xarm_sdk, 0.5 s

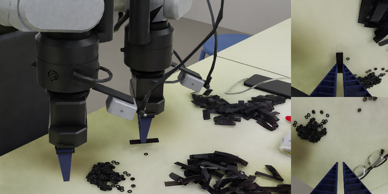R 316 -153 72, 0 0 -100, 77 -64 0, 13. L 284 64 29, 0 0 -100, 76 -65 0, 14. Camera 829 -537 525, -60 66 -45, 74 67 0
right.set_servo_cartesian([315.7, -152.6, 71.6, 180.0, 0.0, 50.0])
right.set_gripper_position(107)
left.set_servo_cartesian([284.2, 63.5, 29.3, 179.9, -0.1, 49.8])
left.set_gripper_position(113)

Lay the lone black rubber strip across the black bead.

right.set_servo_cartesian([315.7, -152.5, 71.7, 179.9, -0.1, 50.1])
right.set_gripper_position(115)
left.set_servo_cartesian([300.1, 51.3, 18.9, 179.8, -0.1, 49.7])
left.set_gripper_position(86)
